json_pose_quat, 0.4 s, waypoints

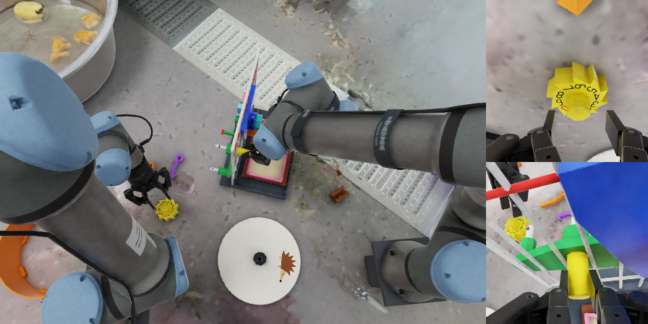R 361 19 175, 4 72 -69, 92 -30 -26, 21. L 258 297 74, -44 -25 -86, 50 -86 0, 49. Camera 43 84 973, 34 -6 -94, -8 -100 3
{"right": {"position": [0.361, 0.019, 0.175], "rotation": [0.319, -0.773, -0.497, -0.230], "gripper": 0.021}, "left": {"position": [0.258, 0.297, 0.074], "rotation": [0.067, 0.932, 0.252, -0.252], "gripper": 0.049}}

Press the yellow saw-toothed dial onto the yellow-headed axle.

{"right": {"position": [0.362, 0.021, 0.176], "rotation": [0.320, -0.771, -0.498, -0.233], "gripper": 0.000}, "left": {"position": [0.241, 0.288, 0.043], "rotation": [0.079, 0.922, 0.284, -0.251], "gripper": 0.048}}
